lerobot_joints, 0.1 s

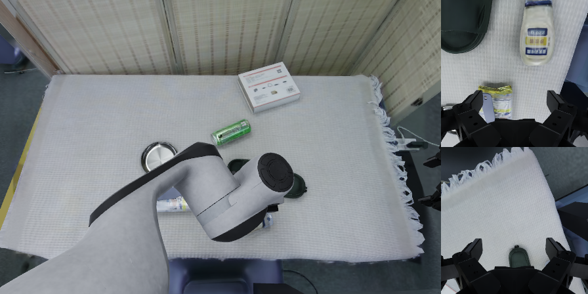R joints -15 -25 -16 -136 -8 112 41, 351 -486 337, 0 0 -100, -92 39 0, 85. L joints -11 0 -35 -139 11 128 -14, 326 -50 161, 0 22 -98, -99 -10 -2, 85. Camera 213 -28 869, 37 0 -93, 1 -100 1
{"right_j1.pos": -15.3, "right_j2.pos": -24.8, "right_j3.pos": -16.4, "right_j4.pos": -136.1, "right_j5.pos": -7.6, "right_j6.pos": 111.9, "right_j7.pos": 40.9, "right_grip.pos": 100, "left_j1.pos": -10.7, "left_j2.pos": -0.2, "left_j3.pos": -35.3, "left_j4.pos": -138.5, "left_j5.pos": 10.8, "left_j6.pos": 128.4, "left_j7.pos": -14.5, "left_grip.pos": 100}

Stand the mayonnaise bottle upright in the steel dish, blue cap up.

{"right_j1.pos": -15.3, "right_j2.pos": -24.8, "right_j3.pos": -16.4, "right_j4.pos": -136.1, "right_j5.pos": -7.6, "right_j6.pos": 111.9, "right_j7.pos": 40.9, "right_grip.pos": 100, "left_j1.pos": -13.9, "left_j2.pos": 9.3, "left_j3.pos": -36.6, "left_j4.pos": -130.4, "left_j5.pos": 15.7, "left_j6.pos": 124.0, "left_j7.pos": -23.5, "left_grip.pos": 99}
